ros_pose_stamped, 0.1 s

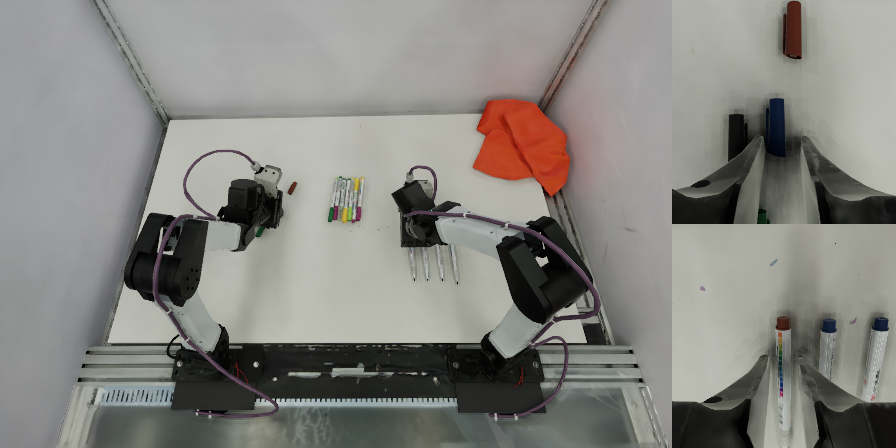R 306 -150 22, 49 0 -87, 0 -100 0, 21. L 403 208 19, 76 -29 -59, -35 -94 2, 22. Camera -165 10 949, 49 3 -87, 1 -100 -3
right_pose: {position: {x: 0.3056, y: -0.1499, z: 0.0221}, orientation: {x: 0.968, y: 0.000, z: 0.252, w: 0.001}}
right_gripper: {position: 0.0213}
left_pose: {position: {x: 0.4025, y: 0.2078, z: 0.0189}, orientation: {x: 0.877, y: -0.155, z: 0.446, w: 0.088}}
left_gripper: {position: 0.0225}

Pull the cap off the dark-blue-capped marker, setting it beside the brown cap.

right_pose: {position: {x: 0.3056, y: -0.1499, z: 0.0221}, orientation: {x: 0.969, y: 0.000, z: 0.248, w: 0.001}}
right_gripper: {position: 0.0216}
left_pose: {position: {x: 0.4093, y: 0.2067, z: 0.0257}, orientation: {x: 0.869, y: -0.154, z: 0.461, w: 0.089}}
left_gripper: {position: 0.0223}
